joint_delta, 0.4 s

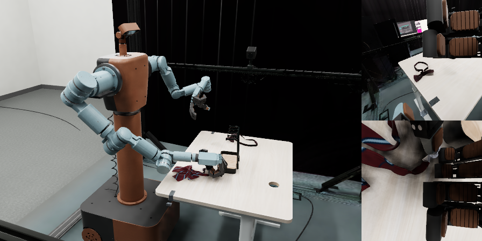R joints 134 -99 2 14 -87 -42 -28, 576 -127 2, 5 2 -100, -98 17 -5, 6, tips -71 -82 98, -69 -100 104, -43 -100 95, -14 -82 62, 5 -92 54. L joints -93 -51 -125 79 -104 -131 -17, 353 428 152, 92 2 -39, 1 -100 -3, 147, tips -81 47 121, -118 210 87, -92 222 82, -12 82 61, 8 92 53. Camera 851 -1410 766, -32 88 -34, 94 34 0

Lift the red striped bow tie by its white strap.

R481554574657536507351497t500500500r500500499l500500499 L514520525513463537496500r500500500l500500500
